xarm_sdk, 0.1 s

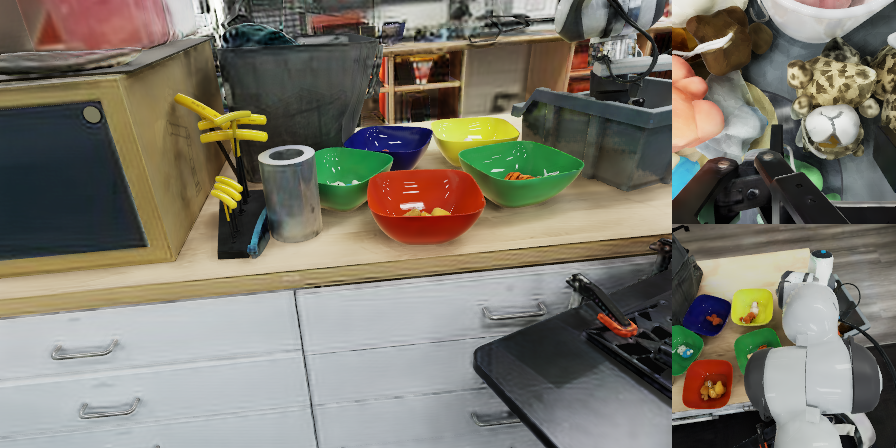R 504 -353 52, -23 9 -97, 55 84 -5, 57. Camera -100 578 397, 81 -33 -48, -41 -91 -8
arm.set_servo_cartesian([503.5, -353.2, 51.5, -177.0, -14.3, 146.2])
arm.set_gripper_position(550)

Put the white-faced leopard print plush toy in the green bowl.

arm.set_servo_cartesian([503.4, -350.7, 45.5, -176.7, -14.0, 145.2])
